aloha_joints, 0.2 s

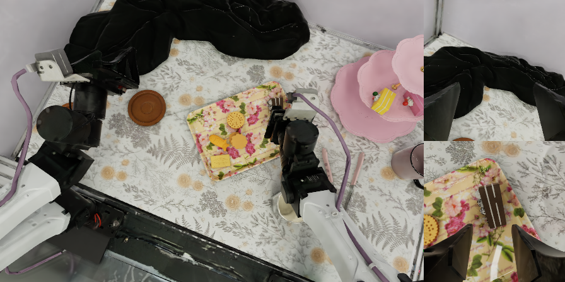R joints 30 101 51 19 12 7, 413 -93 87, 83 25 -49, 29 -96 0, 46. L joints -14 56 24 38 -27 -21, 351 299 258, 96 26 10, 20 -90 39, 86. Camera 153 2 765, 19 8 -98, 36 -93 0
[-0.238, 0.983, 0.421, 0.659, -0.478, -0.369, 1.00, 0.524, 1.757, 0.891, 0.339, 0.209, 0.116, 0.54]

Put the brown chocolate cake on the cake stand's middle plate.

[-0.238, 0.983, 0.421, 0.659, -0.478, -0.369, 1.00, 0.543, 1.777, 0.919, 0.375, 0.273, 0.131, 0.54]
